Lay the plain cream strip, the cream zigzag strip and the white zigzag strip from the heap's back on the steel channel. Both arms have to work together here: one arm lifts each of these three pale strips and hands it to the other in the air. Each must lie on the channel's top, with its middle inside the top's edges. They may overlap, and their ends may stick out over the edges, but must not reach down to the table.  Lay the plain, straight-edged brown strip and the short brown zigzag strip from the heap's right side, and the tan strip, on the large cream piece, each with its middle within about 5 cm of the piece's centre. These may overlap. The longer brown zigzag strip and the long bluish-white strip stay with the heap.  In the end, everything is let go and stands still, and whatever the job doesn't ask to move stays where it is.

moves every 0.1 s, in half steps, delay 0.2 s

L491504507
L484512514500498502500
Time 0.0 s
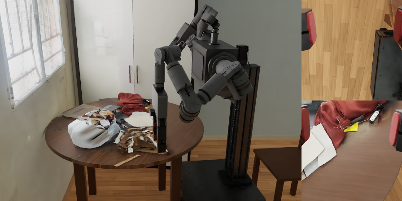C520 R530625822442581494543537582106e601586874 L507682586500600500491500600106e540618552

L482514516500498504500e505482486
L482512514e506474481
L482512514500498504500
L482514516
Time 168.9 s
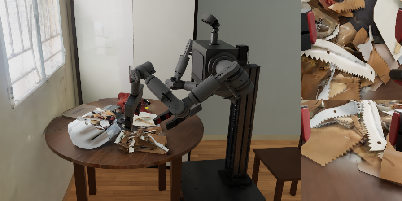C520 R515705694423527442443513582106e549673804 L468695684492582557539450577106e529634589

R507504491504504498500 L498492500
R507504491 L498492500
R505504492504502498500 L498494498
R505504494 L498494498
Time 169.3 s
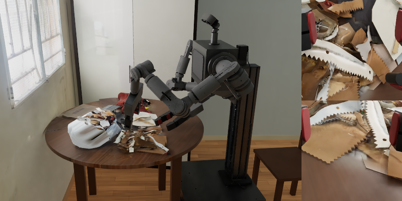C520 R516705692422528444445511583106e551674800 L468693684492582557539450577106e528633589

R505504494502502498500 L498494500
R505504494 L498494502
R505502494502502500500 L498494500
R503502494 L498496500
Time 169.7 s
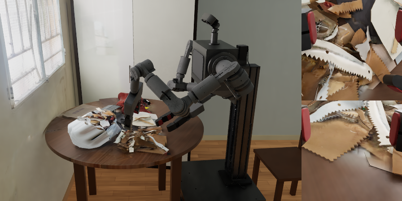C520 R517706691422530446446510584106e553674797 L468692684492582557539450577106e528633589

R503502494502502500500 L498496500
R502502496 L498496500
R502502496502500498500e516506504 L500496500
R502502498e517506506 L500496500
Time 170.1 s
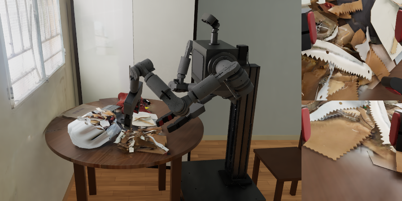C520 R517706689421531447447509584106e556675795 L467691684492582557539450577106e528632589

R502502498502502500500 L498496500
R502502496
R502502496502502498500 L500496502
R502502496 L500496500
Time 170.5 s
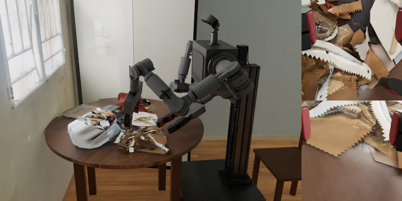C520 R518708689421533449448508585106e558676795 L467691684492582557539450577106e528632589

R502502496 L498496500
R502502496502500500500e520506504 L498496500
Re521506506
hold
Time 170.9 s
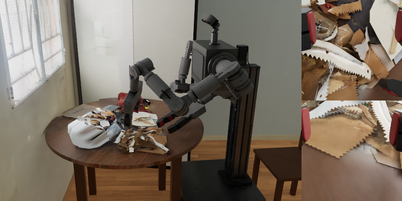C520 R518707688421533449449508585106e559676794 L467690684492582557539450577106e527631589

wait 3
R500502500
R500504498
R500504498
R500504500
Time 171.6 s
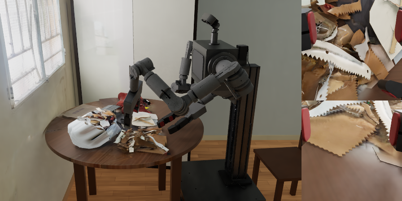C520 R519708687421534449449507585106e562676795 L467690683492582557539450577106e527631589

R500506500e514504505
R500506498e515504508
R500506500
R500504500
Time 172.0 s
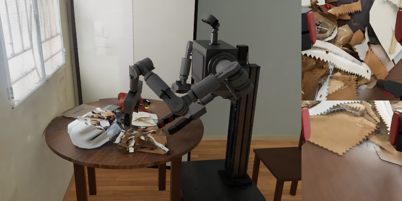C520 R519709687421534449449508585106e563677796 L467690684492582557539450577106e527631589

R500504500
R500504500
R500506500
R500504500e514502505
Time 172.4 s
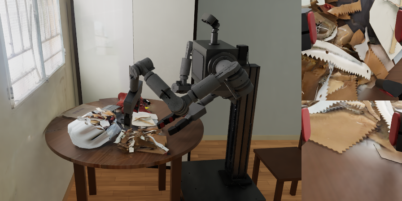C520 R519710687421534449448507585106e563677796 L467690684492582557539450577106e527631589

R500504498e515504506
R500506500
R500504500
R500504500
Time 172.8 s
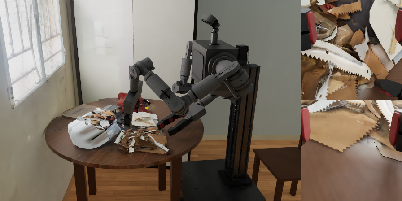C520 R519711687421534449449508585106e565677797 L467690684492582557539450577106e527631589

R500506500
R500506500
R500504500
hold
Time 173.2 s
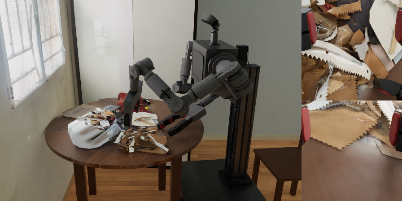C520 R519712687421534449449507585106e565677798 L467690684492582557539450577106e527631589

R500504500
R498506500e512502503
R500506500e512502503
R500504500
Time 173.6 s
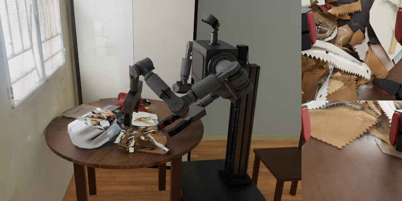C520 R518712687421534449449508585106e565677798 L467690684492582557539450577106e527631589

R498502498
R496502498
R496502498
R496502498
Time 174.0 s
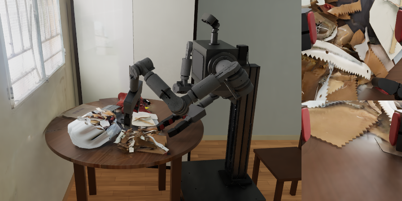C520 R518713687421534449449507585106e566678799 L467690684492582557539450577106e527631589

R496500498
R496500500
R498500498
R498500496
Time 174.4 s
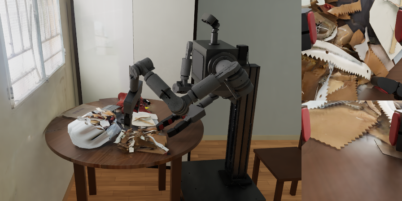C520 R517713687420533449449507586106e566677798 L467690684492582557539450577106e527631589

R499502494
R498502496e512502499
R500500496e514502501
R501500494
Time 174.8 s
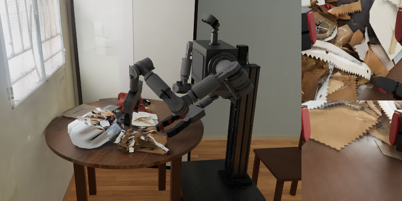C520 R517713686420534450449507586106e566677798 L467690684492582557539450577106e527631589

R498502496
R498500496
hold
R500500496
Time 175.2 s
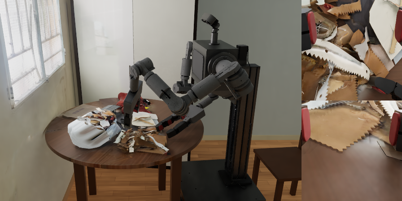C520 R516713685421534450449507586106e567678798 L467690684492582557539450577106e527631589

R501502494
R501502494
R498500496
R498500496
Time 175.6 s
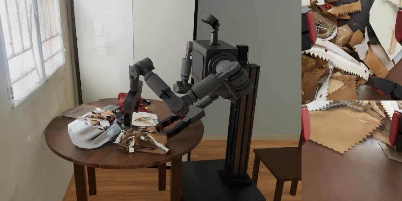C520 R516713684420533450449507586106e567678798 L467690684492582557539450577106e527631589

R500500496e514502499
R501500494e514502499
R500500496
R498500496
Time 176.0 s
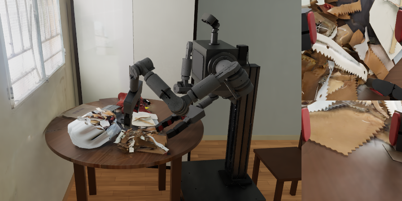C520 R516713683421534449449508585106e568678797 L467690684492582557539450577106e527631589

R500502496
R500502496
R500500496
R500500496
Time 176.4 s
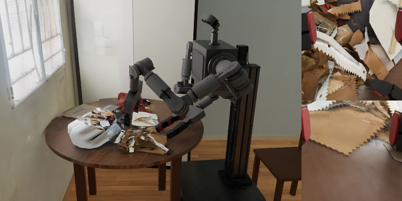C520 R516713682421534450449507586106e568678797 L467690684492582557539450577106e527631589

R500500496
R498500496e514502499
R499500494e516502500
R501500494
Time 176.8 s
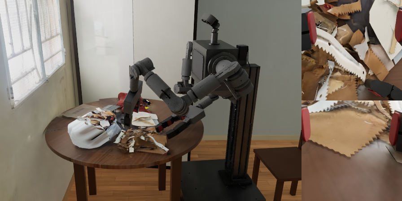C520 R516713681421534449449508586106e569678796 L467690684492582557539450577106e527631589

R500500496
R500500496
hold
hold
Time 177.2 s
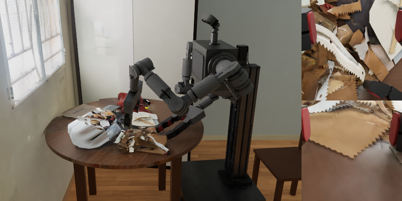C520 R516713680421534450449507586106e571678796 L467690684492582557539450577106e527631589

hold
hold
R502500500
R504498502
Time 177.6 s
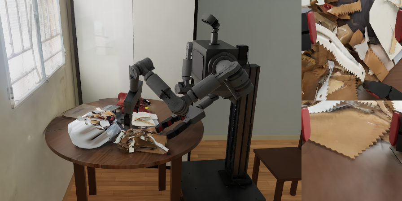C520 R516713680421534450449507586106e571678796 L467690684492582557539450577106e527631589

R504498502e514502503
R504498502e516502504
R504496502
R504496502
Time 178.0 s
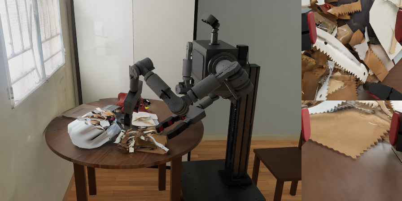C520 R517712680421534449449508585106e572678796 L467690684492582557539450577106e527631589

R504498502
R504498502
R504498502
R502498502
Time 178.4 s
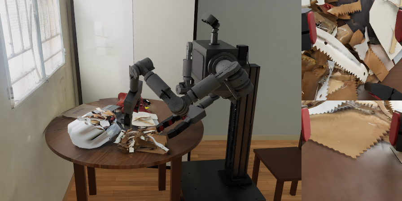C520 R517712680421534450449508586106e573678797 L467690684492582557539450577106e527631589

R500498502
R502496502
R502496502e512500503
R502496502e514502503
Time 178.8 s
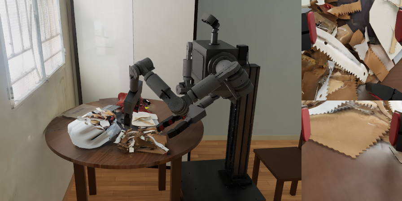C520 R518711681421534450449508586106e573678797 L467690684492582557539450577106e527631589

R502496502
R502496502
R502496502
R502496502
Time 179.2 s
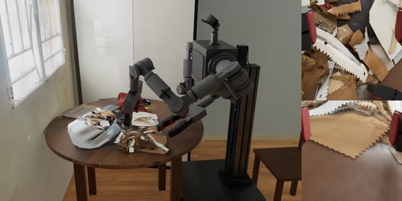C520 R518710681421534449449508585106e575678798 L467690684492582557539450577106e527631589

R502496502
R502496502
R502496502
R502496502
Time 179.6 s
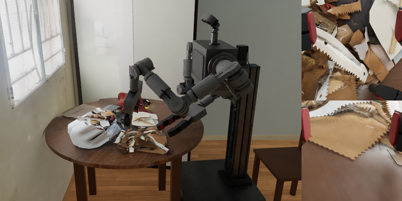C520 R518710682421534450449508586106e575678798 L467690684492582557539450577106e527631589

R502496502
R502496502
hold
hold
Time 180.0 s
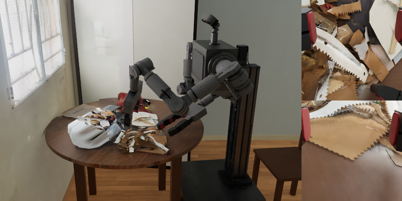C520 R519709682421534450449508586106e575679798 L467690684492582557539450577106e527631589

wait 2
R500498502 L498502502
L498504502
R500498502
R500498504500502502500 L498502502
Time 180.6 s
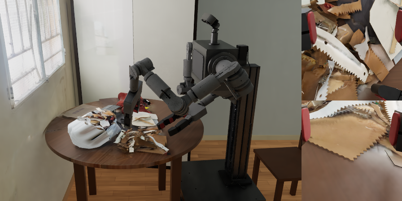C520 R519708682421534450449508586106e575679799 L467690684492582557539450578106e527631589

R498498504 L498504502
R498498504 L498504502
R500498504 L498504502
R500498504 L498504502
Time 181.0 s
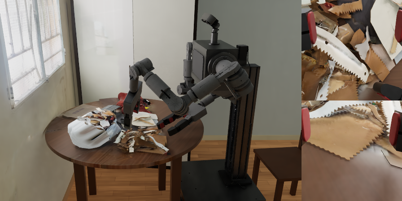C520 R518708683420533450449506586106e575679799 L467691684492582557539450578106e527631589

R500498504498500502500 L496504502
R500498504 L496504502
R498498504 L498504502
R498498504 L498504502
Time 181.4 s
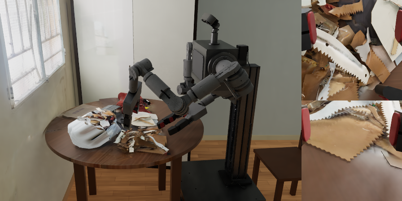C520 R519708684420532450449507586106e575679799 L467692684492582557539450578106e527631589

R500498504 L498504502
R500498504498502502500 L498504502
hold
R498498504
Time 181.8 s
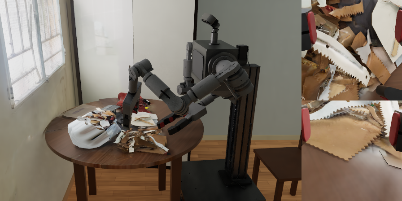C520 R518707685419532450450507586106e575679800 L466692684492582557539450578106e527631590

R497500506 L500502500
R498500504 L500504500
R498498504
R498498504498500502500 L500504500
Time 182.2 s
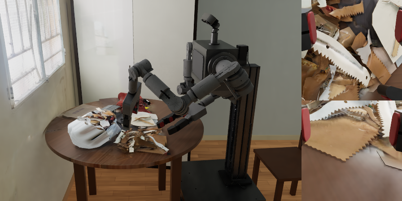C520 R518708685419531450450507586106e575679800 L466693684492582557539450578106e527631590

R497500506 L500504500
R497500506 L500504500
R498498504
R498498504498502502500 L500504500
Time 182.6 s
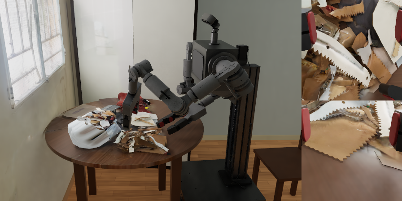C520 R518708686419530450450508586106e575679801 L466693684492582557539450577106e527632590

R498500504 L500504500
R498498504 L500504500
R498498504
R498500504 L500504500
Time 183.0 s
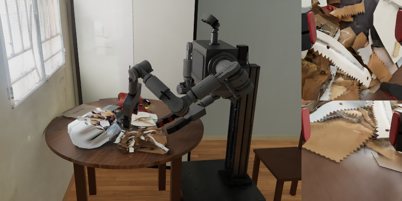C520 R517707687418529451451508587106e575679802 L466694685492582557539450577106e528632590

R498500504
R496500504498500502500 L500504500
R496500504
R497500506 L498502500
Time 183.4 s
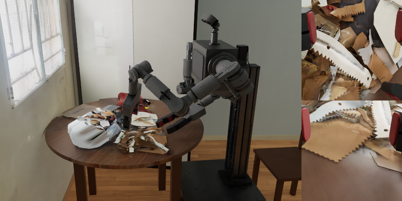C520 R516707688418528451451509587106e574679803 L466695685492582557539450577106e528633590

R498498504 L498504500
R496498504498502502500
R496500504 L500504500
R498500504
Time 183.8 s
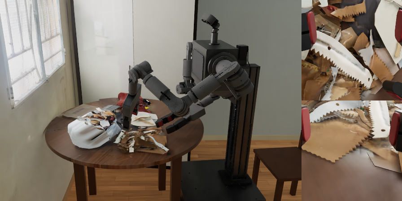C520 R516707689417527451451508587106e574679803 L466695685492582557539450577106e528633590

R498500504 L500504500
R498500504
R498498504498500502500 L500502498
R498500504 L500502498
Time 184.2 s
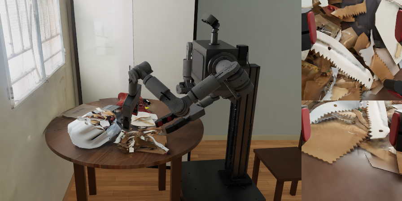C520 R515708689417527451451508587106e574678804 L466696685492582557539450577106e528633590

R496500504 L500504500
R498498504
R498500504
R495500506498502502500 L500502500
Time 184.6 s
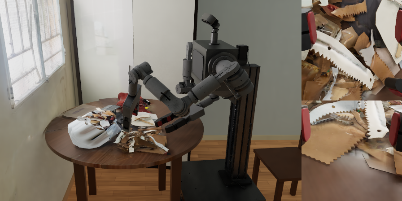C520 R514708690417526451451509587106e573678804 L466696685492582557539450577106e528633590

R497500506
R498500502 L500502500
R496498504 L500504500
R498498504
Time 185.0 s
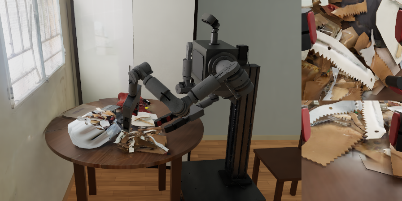C520 R514707691416524451452509587106e573678805 L466696685492582557539450577106e528634590

R498500504500500502500
R496500504 L500502500
R498500504
R498500504498502502500 L500504500
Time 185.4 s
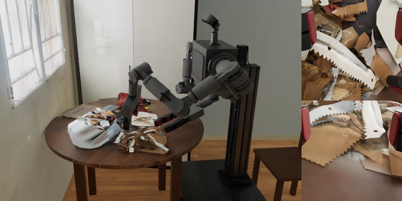C520 R513707691416524451452509587106e573678805 L466697685492582557539450577106e528634590

R498500504 L500504500
R498498504
R496498504 L500502500
R496500504
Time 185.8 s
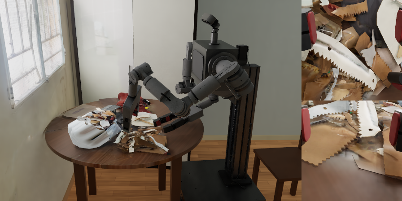C520 R512708693415522452453508588106e572678806 L466697685492582557539450577106e528634590

R498500504498500502500 L500502500
R497500506 L500504500
R495500506
R496500504
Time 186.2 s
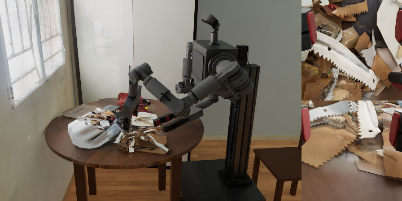C520 R512708693415521452453510587106e572678806 L466698685492582557539450577106e528634590

R498500504498500502500 L500502500
R498500504 L500504500
R498498504
R498498504
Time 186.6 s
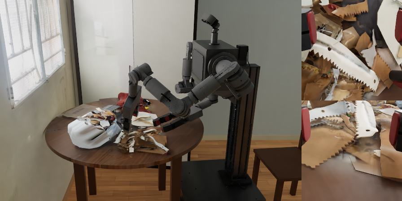C520 R511708694415520451452510587106e572678807 L466698685492582557539450577106e528634590

R498500504498502500500 L500502500
R498500504 L500504500
R496500504
R496500504500500502500
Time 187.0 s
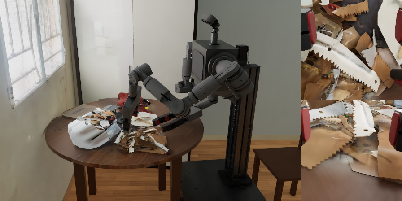C520 R510708695415520452453510588106e571678808 L466698685492582557539450577106e529635590

R498500504 L500502500
R498500504 L500504500
R498498504498502502500
R496498504 L500502500
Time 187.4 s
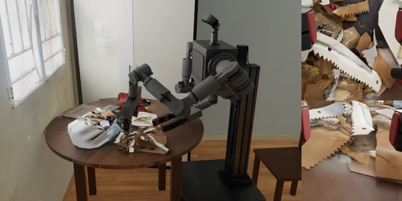C520 R510708695414519452453510588106e571678808 L466699685492582557539450577106e529635590

R496498504 L500502500
R498500504 L500504498
R498500504
L500504500
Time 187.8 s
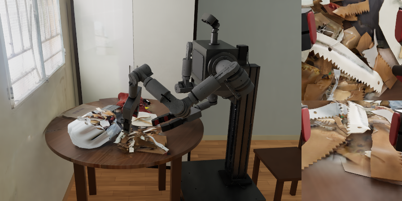C520 R509708696414518453454510588106e571678808 L466699685492582557539450577106e529635590

L500504500
L500500500
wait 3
R490504499500500500482
R478508498500498500482
R476510497
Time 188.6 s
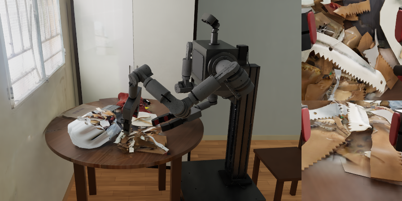C520 R508707696414517452453510588089e570678808 L466700685492582557539450577106e529635590

R482508500
R484506498500500500483
R482506498500498500481
R484504498
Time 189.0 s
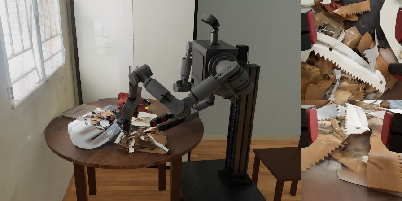C520 R505709696414517451453511587083e567677809 L466700685492582557539450577106e529635590

R486506499
R486504497
R490504499
R492504499500500500493
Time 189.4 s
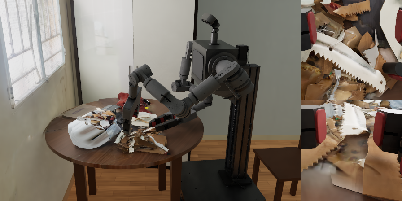C520 R501710695415517451452511587071e565677810 L466700685492582557539450577106e529635590

R490502497500500500491
R490502495
R492502495
R492502497
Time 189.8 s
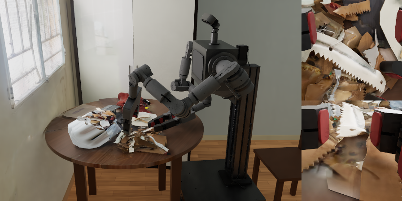C520 R499711695415517451452510587059e564677810 L466700685492582557539450577106e529635590

R494502497
R496502498
R496502498500500500491
R494502497500500500492
